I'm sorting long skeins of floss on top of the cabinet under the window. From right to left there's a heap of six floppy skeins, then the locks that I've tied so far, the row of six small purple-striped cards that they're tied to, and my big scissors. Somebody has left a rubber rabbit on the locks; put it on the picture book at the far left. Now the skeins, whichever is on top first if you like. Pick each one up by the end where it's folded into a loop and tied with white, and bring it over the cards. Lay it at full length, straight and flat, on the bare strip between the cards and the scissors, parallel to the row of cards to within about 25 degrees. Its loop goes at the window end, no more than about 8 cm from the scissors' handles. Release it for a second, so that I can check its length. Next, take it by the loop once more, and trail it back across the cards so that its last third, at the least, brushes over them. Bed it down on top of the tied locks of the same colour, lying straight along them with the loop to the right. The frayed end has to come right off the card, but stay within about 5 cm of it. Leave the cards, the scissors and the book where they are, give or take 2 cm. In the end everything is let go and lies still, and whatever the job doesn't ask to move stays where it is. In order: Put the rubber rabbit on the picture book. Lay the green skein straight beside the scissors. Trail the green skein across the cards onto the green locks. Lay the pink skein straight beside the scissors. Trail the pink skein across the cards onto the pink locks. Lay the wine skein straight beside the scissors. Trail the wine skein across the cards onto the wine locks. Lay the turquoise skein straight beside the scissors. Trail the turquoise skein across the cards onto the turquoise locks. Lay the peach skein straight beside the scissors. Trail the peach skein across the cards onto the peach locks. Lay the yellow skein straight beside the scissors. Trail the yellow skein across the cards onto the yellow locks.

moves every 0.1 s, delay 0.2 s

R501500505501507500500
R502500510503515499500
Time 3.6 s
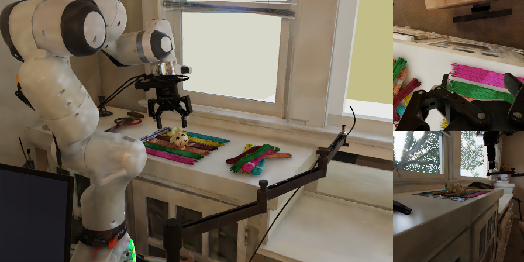C518 R482600545513598487407517533088e430512444

R504499520505528498500
R506498530507538498500
R508497537508546498500
R510498542509550498500
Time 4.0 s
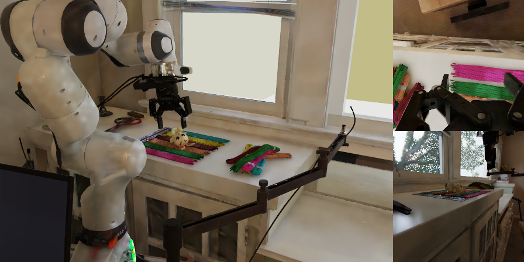C518 R482600547512599488414517548088e430511446

R511498544508553499500
R511499544508554500500
R510498544507554500500
R510498545507555500500
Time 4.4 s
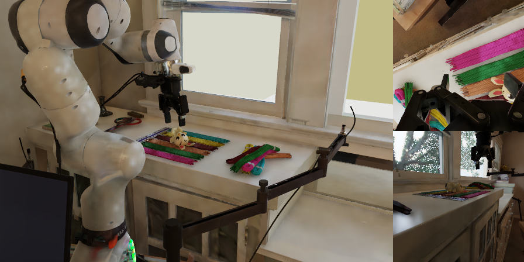C518 R484600557510599491448512585088e430509454

R510498545507555501500
R509498545507555501500
R510498545506555502500
R510498544506555502500
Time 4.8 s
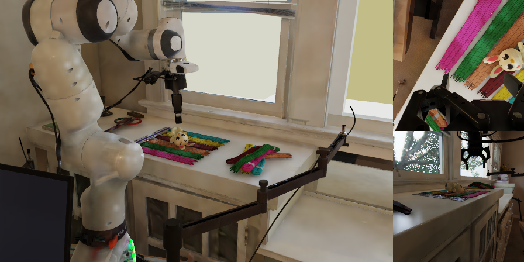C518 R486600568506600494501506600088e433507465

R509498543505553503500
R509498542505551503500
R507498536504541503500
R506498530503533503500
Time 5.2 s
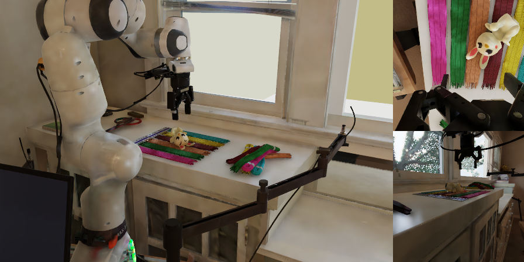C518 R489599579503600498557500582088e437507474

R504499521502521503500
R502498515502512502500
R501498510501507502500
R500498507501504502500
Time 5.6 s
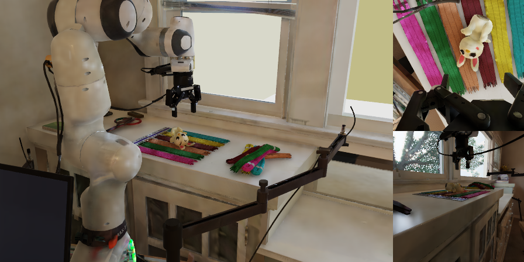C518 R490599585501600499575500566088e440507479

R499498506501503502500
R499498505
R500498504
R500499502
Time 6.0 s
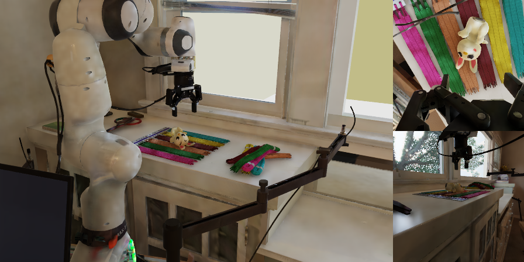C518 R491599586501600499578500563088e441508480

hold
hold
hold
hold
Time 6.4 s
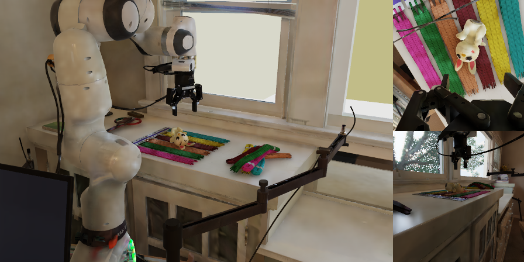C518 R491599587500600500579500562088e441508480

hold
R498506500500503500500
R496513502500506500500
R494525505500512500500
R492536508500516499500
R492546511501518499500
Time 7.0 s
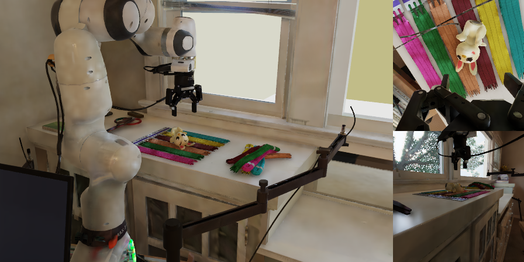C518 R490600588499600499581501559088e442508481

R493548511501518498500
R496541508501515498500
R499535505501510497500
R502528502501505497500
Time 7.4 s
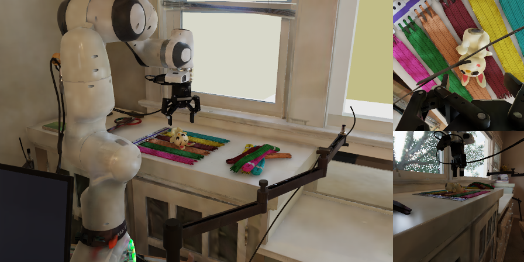C518 R486613591497600499591503541088e445509486

R503524501502503496500
R503520500502501496500
R503515500502500496500
R502513499501500496500
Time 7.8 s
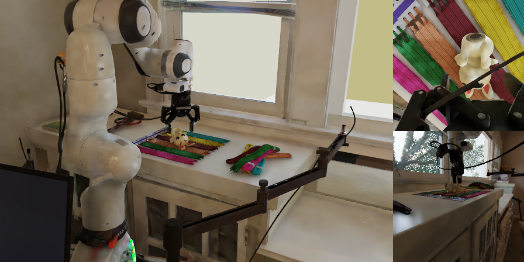C518 R486620592497600499593504536088e447510489

R502512499501499496500
R502513499501499496500
R502514499502499496500
R502514499502499497500
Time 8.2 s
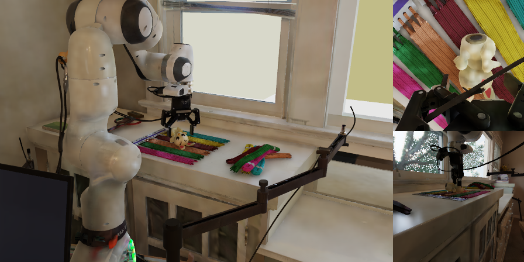C518 R486623592497600498594503535088e448510490

R502512499502499497500
R502508499501499497500
R502506499502499496500
R503504499502499496500
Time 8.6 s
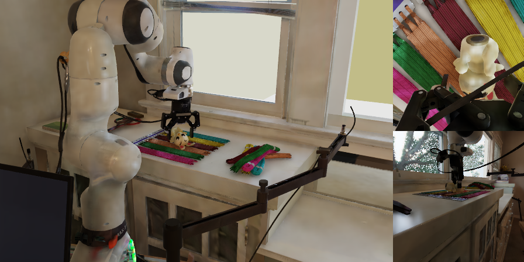C518 R486625592497600499594504535088e448510491

R503503499502498496500
R502503499501498496500
R501503498501499497500
R500501498
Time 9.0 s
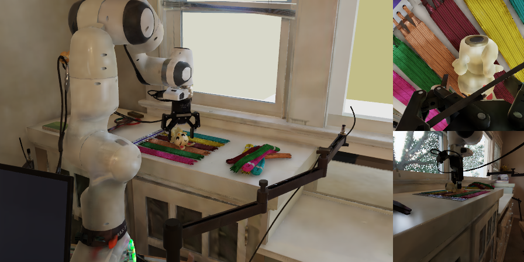C518 R487626592498600499594502535088e449510491

R500500498
R501498498
R501497498
R501497498
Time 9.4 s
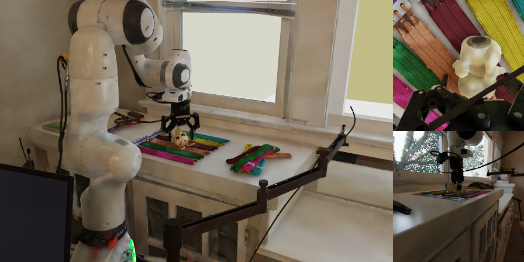C518 R486627592500600500593500536088e448510491

R501497498
R500498498
hold
hold
